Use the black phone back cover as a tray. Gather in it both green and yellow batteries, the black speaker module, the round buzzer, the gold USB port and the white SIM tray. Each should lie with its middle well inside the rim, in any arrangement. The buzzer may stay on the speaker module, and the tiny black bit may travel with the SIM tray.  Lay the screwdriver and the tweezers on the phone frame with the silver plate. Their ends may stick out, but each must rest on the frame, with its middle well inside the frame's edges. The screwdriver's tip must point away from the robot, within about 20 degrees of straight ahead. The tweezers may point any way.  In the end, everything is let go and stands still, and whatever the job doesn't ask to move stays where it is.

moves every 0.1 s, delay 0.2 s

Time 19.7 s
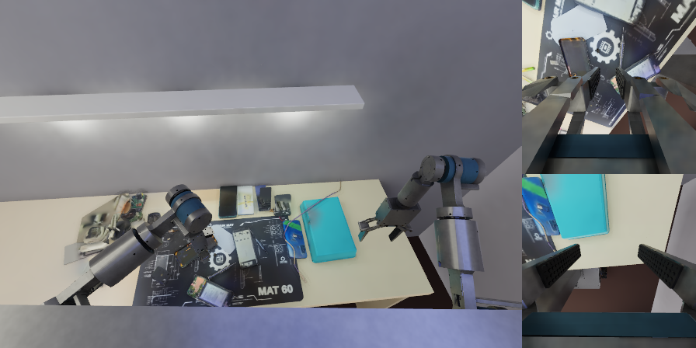C551 R599698336501600500600499500093e605636266 L457715329500600500553500415027e409637269 E500550

B519492498
B519492498
B519493498
B519493498
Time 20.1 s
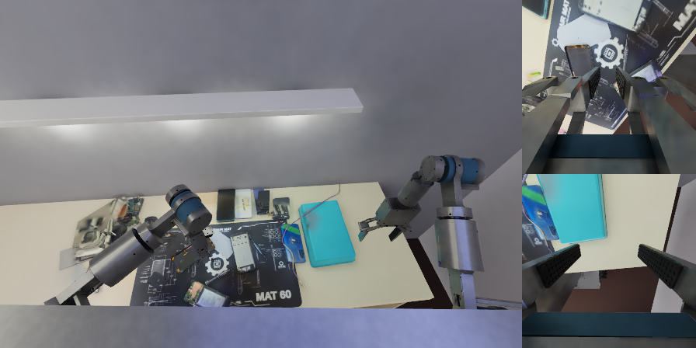C551 R598695340501600500600499501093e604633271 L455712331500600500555500416027e409634271 E500550

B518493498
B518493499
B518493499
B518493498
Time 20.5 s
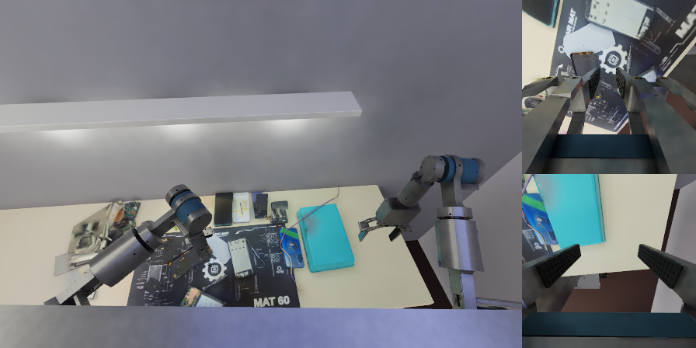C550 R595696338501600500600499500093e601635268 L453714331500600500554500416027e405635271 E500550

B518493498
B518493498
B518492498
B518492498
